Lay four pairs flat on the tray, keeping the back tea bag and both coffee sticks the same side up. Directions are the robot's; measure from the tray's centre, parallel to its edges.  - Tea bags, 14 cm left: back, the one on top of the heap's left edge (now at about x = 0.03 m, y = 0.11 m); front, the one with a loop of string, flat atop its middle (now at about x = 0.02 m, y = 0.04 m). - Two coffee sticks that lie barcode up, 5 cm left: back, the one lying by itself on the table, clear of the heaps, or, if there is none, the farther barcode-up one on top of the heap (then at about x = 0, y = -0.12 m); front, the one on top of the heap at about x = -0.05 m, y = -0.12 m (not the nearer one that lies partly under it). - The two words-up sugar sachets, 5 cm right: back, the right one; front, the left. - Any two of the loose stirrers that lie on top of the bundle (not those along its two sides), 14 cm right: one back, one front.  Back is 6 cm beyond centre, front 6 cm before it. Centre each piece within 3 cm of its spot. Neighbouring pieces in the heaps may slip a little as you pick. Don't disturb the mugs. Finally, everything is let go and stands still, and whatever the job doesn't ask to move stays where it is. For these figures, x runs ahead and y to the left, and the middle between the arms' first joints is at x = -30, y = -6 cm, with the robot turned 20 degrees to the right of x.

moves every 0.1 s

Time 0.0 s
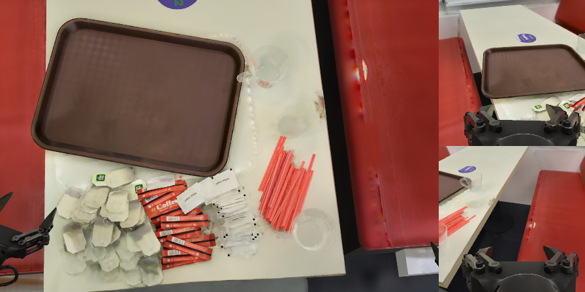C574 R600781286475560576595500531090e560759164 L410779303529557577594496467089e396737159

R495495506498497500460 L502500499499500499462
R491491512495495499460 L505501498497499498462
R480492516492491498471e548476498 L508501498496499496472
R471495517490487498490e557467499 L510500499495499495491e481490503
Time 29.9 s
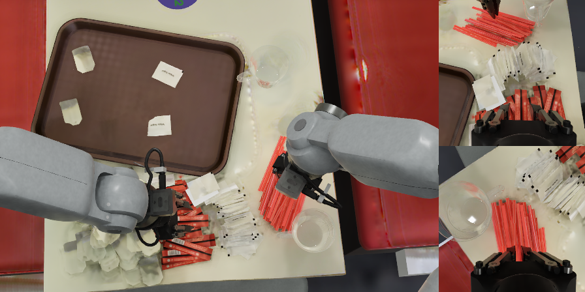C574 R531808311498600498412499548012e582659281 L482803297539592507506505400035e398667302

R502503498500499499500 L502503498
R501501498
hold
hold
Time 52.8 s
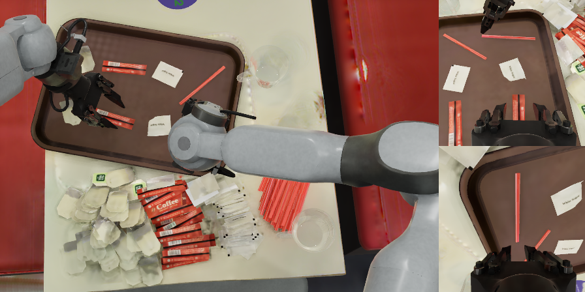C574 R492808357507587549408487536035e567703295 L445804351545589487472500404057e390676300

R503466496501500500540 L500470491500500500540
R504467493501500500540 L499471487500500500523
R506469488500500501533 L498473483500500500511
R507470486501500501519 L499475480
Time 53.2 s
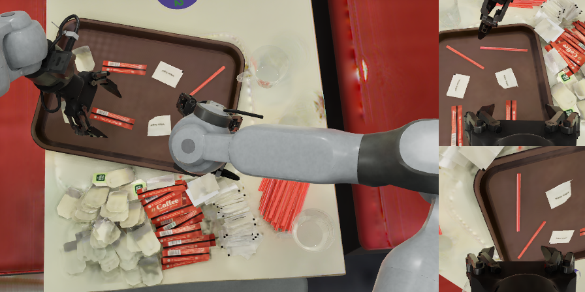C574 R494796352506587550407487535085e571697294 L444793346544589488473500404089e385667295

R508475484501501500506 L499479478e481486481
R507479482 L499483477e481489481
R504487490e506485498 L501490485
R502494499e502489499 L502497494
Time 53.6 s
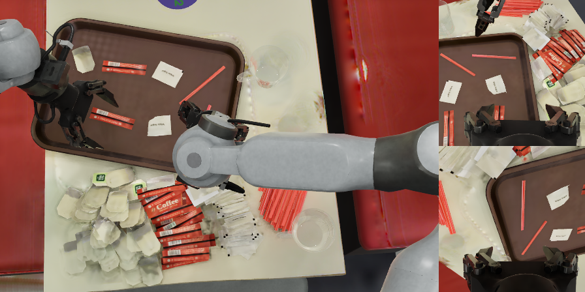C574 R495791346506587550408486536088e574692293 L444787340545589487472500404089e379663289

R503497503
R501498501
hold
hold
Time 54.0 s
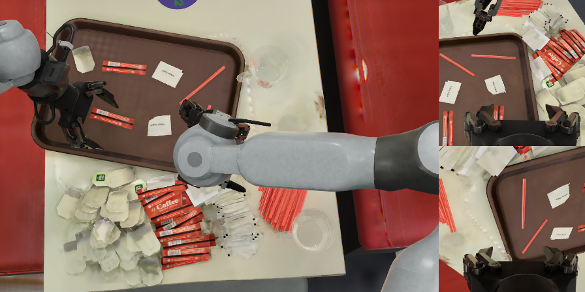C574 R496790347507586550408486536088e575691293 L444787339545589487472500404089e379663289

hold
hold
hold
hold
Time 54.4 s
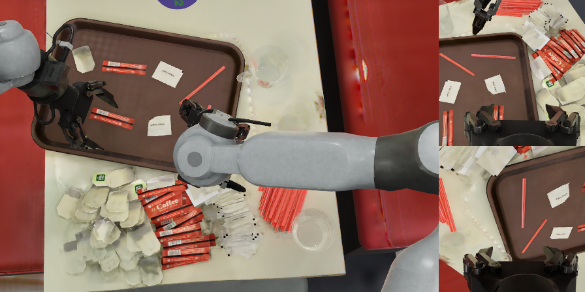C574 R496790347507586550408486536088e575691293 L444787339545589487472500404089e379663289

hold
hold
hold
hold
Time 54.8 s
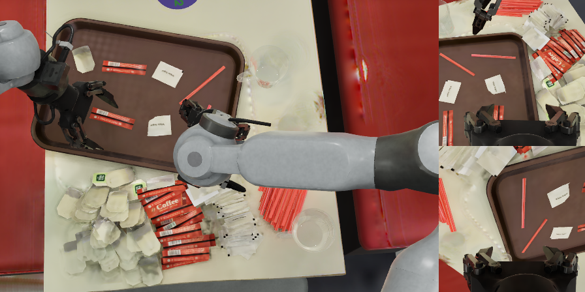C574 R496790347507586550408486536088e575691293 L444787339545589487472500404089e379663289

done
